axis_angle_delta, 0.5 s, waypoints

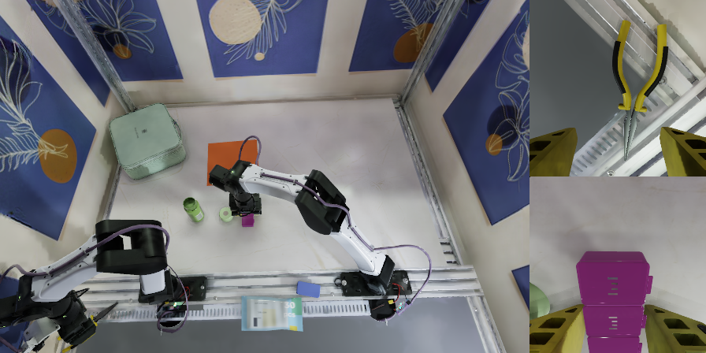R 239 78 12, -1 -2 -100, 1 -100 2, 41. L -90 520 78, -19 14 -97, 71 70 -4, 61. Camera -161 -7 925, 51 2 -86, -2 -100 -4

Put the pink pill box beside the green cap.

right gripper: 0.0
left position: -1.1 1.4 0.5; rotation: 0.97 0.25 0.04 4.2; gripper: 6.1
